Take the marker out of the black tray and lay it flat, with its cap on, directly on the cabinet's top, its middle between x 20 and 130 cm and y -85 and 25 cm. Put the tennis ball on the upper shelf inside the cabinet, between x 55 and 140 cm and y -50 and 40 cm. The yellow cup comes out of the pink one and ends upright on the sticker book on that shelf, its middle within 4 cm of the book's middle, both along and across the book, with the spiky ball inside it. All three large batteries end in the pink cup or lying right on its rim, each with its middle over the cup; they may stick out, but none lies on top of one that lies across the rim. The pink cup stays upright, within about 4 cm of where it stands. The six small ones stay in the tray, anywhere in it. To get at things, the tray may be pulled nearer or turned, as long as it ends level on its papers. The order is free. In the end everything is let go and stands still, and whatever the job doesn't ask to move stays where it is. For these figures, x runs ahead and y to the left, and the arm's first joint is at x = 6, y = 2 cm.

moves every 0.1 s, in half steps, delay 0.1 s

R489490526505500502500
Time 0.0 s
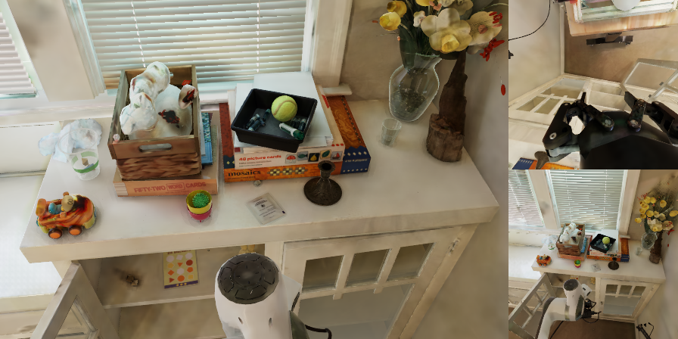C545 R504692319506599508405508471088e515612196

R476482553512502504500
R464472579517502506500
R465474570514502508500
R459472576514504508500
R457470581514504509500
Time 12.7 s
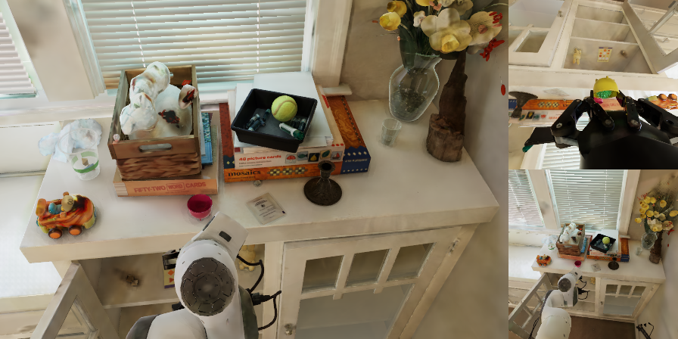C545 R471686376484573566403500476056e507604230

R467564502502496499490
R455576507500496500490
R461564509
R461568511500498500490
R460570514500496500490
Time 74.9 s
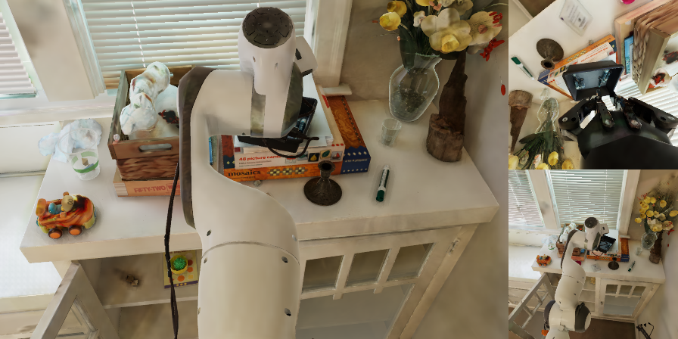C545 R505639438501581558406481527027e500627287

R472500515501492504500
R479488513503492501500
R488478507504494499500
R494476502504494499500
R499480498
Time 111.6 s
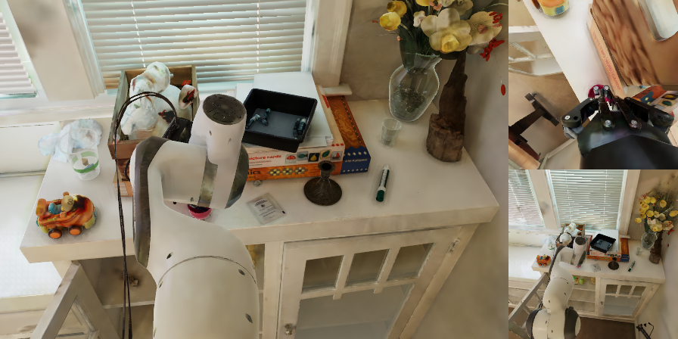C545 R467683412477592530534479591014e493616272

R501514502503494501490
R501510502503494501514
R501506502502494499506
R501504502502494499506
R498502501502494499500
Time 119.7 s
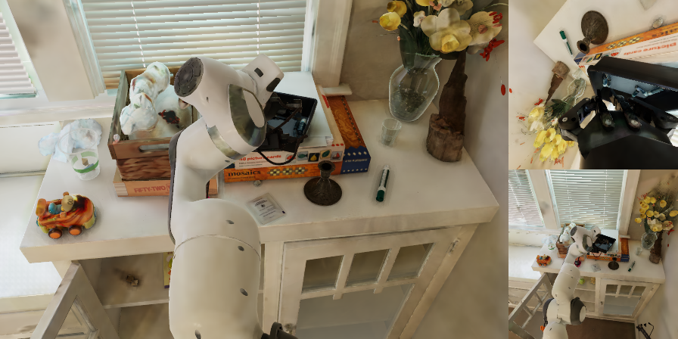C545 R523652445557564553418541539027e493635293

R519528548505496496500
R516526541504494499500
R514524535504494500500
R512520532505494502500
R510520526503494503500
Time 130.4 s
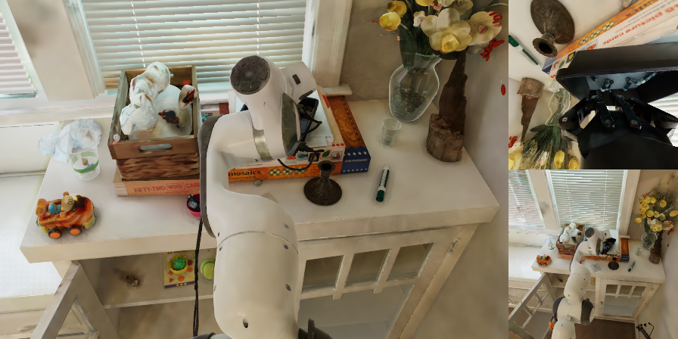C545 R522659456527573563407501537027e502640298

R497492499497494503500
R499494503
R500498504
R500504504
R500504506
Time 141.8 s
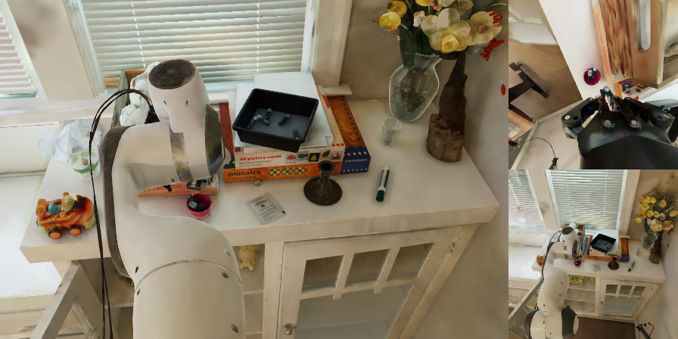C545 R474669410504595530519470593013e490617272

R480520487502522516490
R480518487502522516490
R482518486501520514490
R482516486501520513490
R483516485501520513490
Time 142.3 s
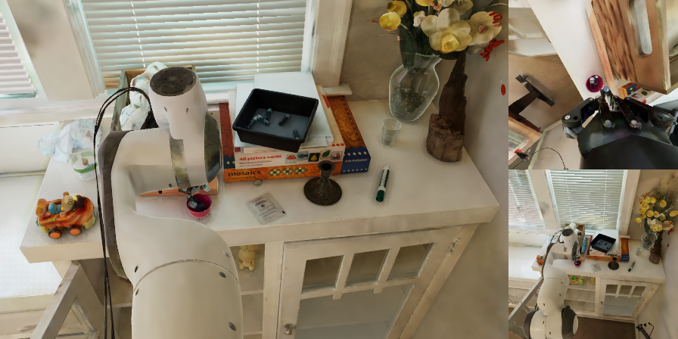C545 R470672410500595530529472591013e490617272

R482516486501520513490
R486514486502516510490
R490510487501514508490
R497508486502512506490
R499506487502510506490
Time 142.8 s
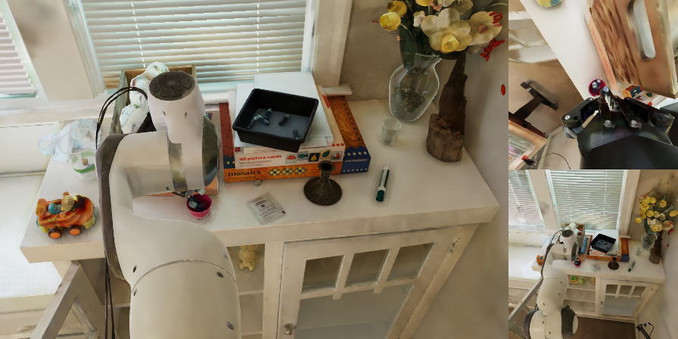C545 R467673410498596529534473590013e490617271

R499504487502510506490
R499504487502510506490
R500504485501508504490
R501502487
R503502490
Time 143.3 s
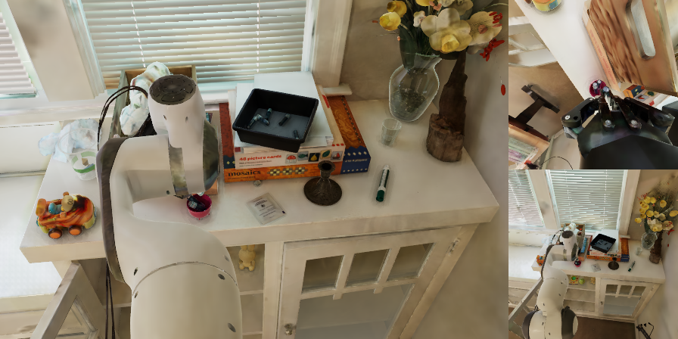C545 R467674409496595531538473588013e490616270

R505500496
R504500500
R505500502
R504500505
R504500505
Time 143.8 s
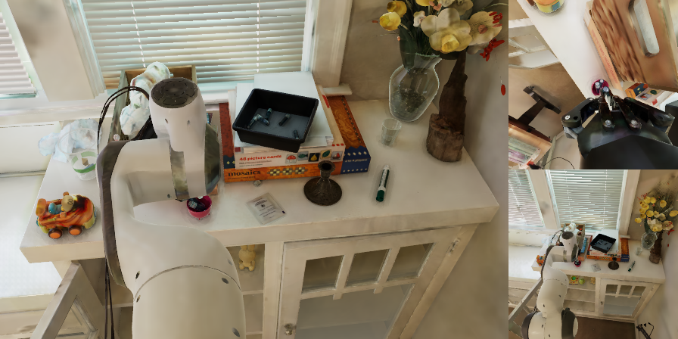C545 R467674408496595531539474588013e491615269

R504500505
R504500505
R502500506
R501500504
R500500504
R500500504
R502516510498498501490
R506528515
R507538517497498503490
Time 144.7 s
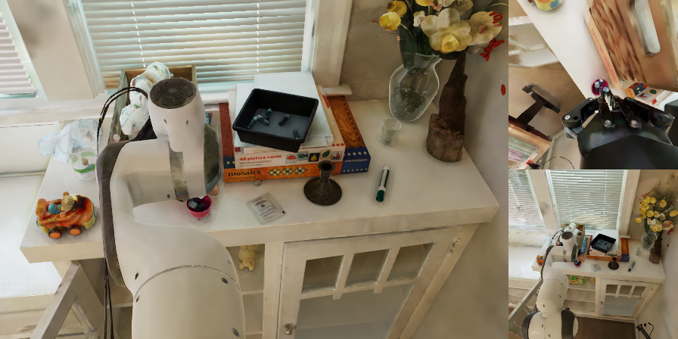C545 R467674408497595531539473588013e491615269

R505536517498496505490
R501534514498496505490
R499528509498494507490
R498526505498494507490
R496522501498494507490
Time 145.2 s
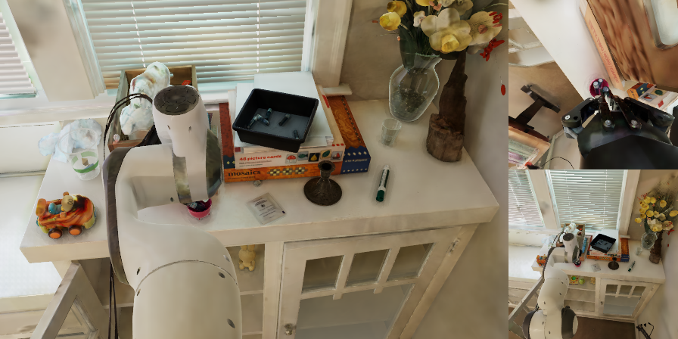C545 R469680410498595530540473588013e490616271

R496520501498494507490
R496522501498494507490
R496520501498494507490
R496520501498494507490
R496516501498492507514
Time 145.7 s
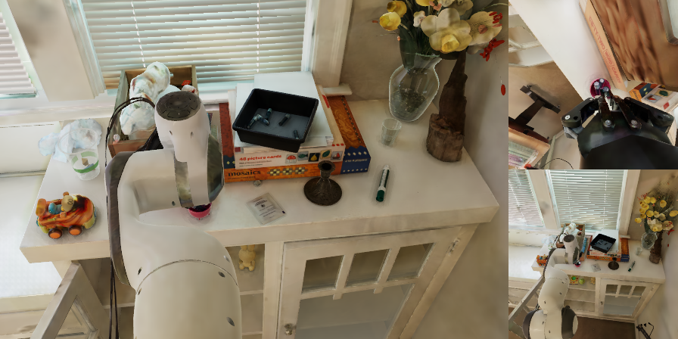C545 R469683410498595530540473588013e490616271

R496512500500492506506
R496508500500492506506
R496506500498494507500
R495506498498494507500
R495506498498494507500
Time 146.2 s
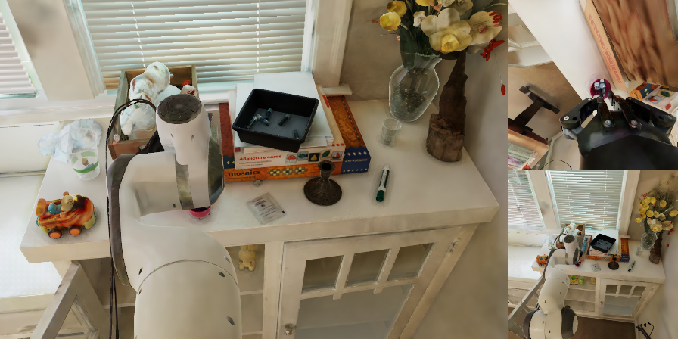C545 R469684410498595530540473588019e490617271

R497506497498494505500
R497504499
R497502499
R496500500
R496500500
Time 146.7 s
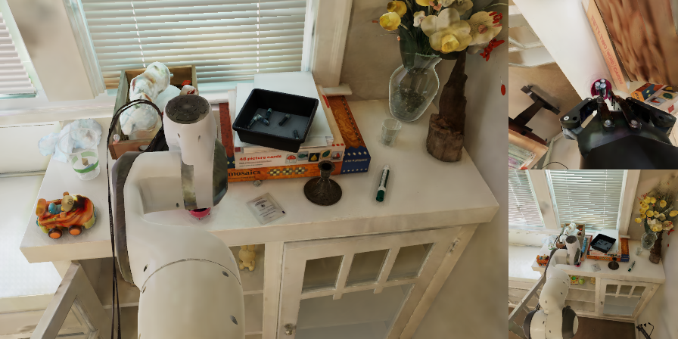C545 R469684410495595529538475589019e490617271

R496500500
hold
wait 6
R502474493
R504448483
R508416460500500500532
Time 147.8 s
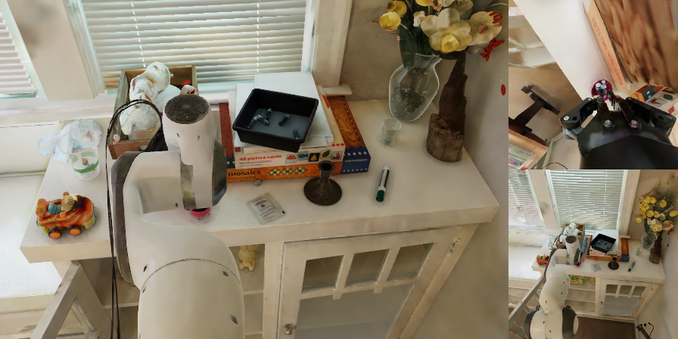C545 R468684410494595530538475589019e491616271

R514392438499502498532
R519376417499502498540
R521372406499502496540
R517410422497504497540
R513454445497504497536
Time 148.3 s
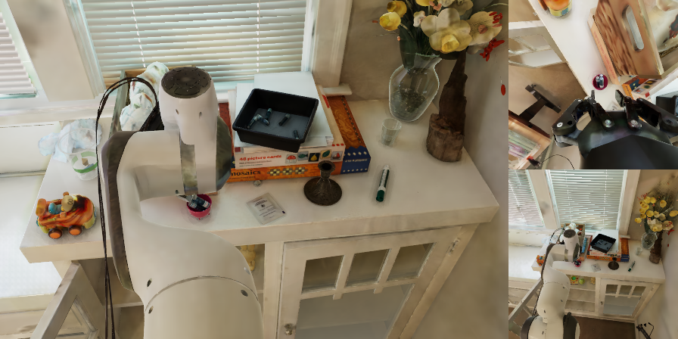C545 R470664402492595531537474589057e495612264

R511492468496506495526
R510514481495506493516
R508518486495506493506
R506512487498506494500
R505506490499504496500
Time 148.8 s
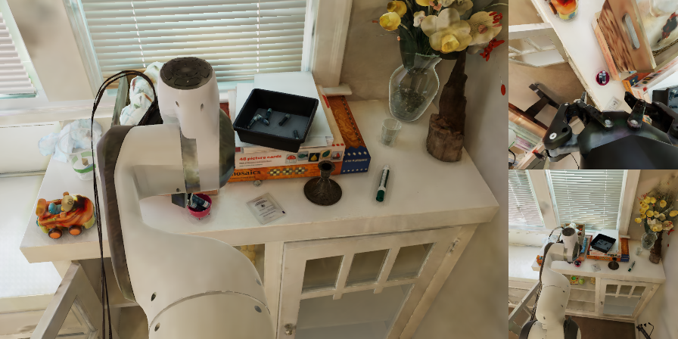C545 R471660398493595530537475589088e497610260

R503500492
R504496494
R507494495
R505496496
R503498497
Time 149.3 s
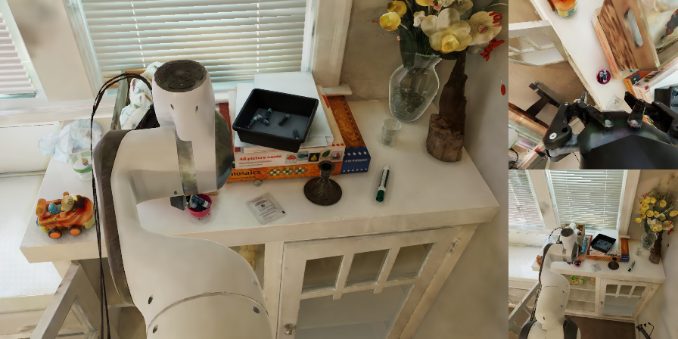C545 R471661397494595530538475589088e497610259

hold
hold
hold
hold
hold
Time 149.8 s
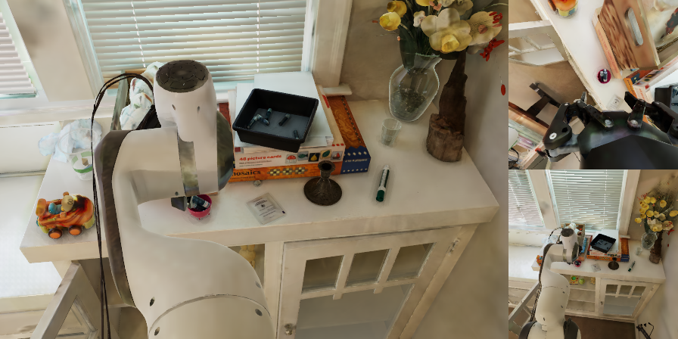C545 R471660396494595529538475589088e497609259

hold
hold
hold
hold
hold
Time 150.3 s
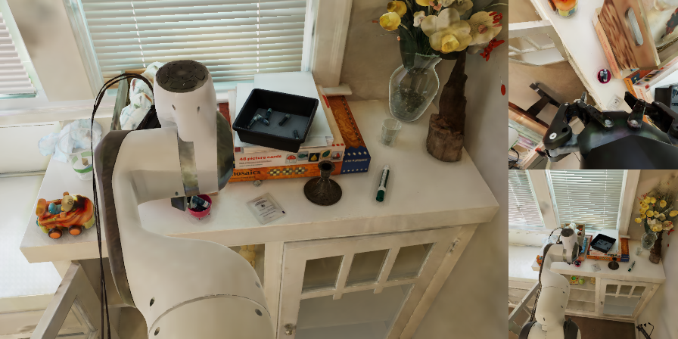C545 R471660396494595529538475589088e497609259

hold
hold
hold
hold
hold
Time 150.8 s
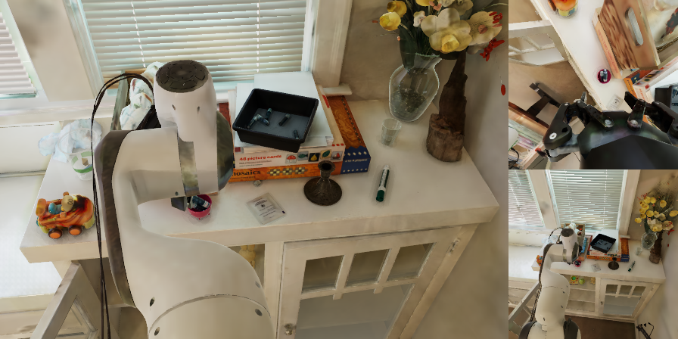C545 R471660396494595529538475589088e497609259

done
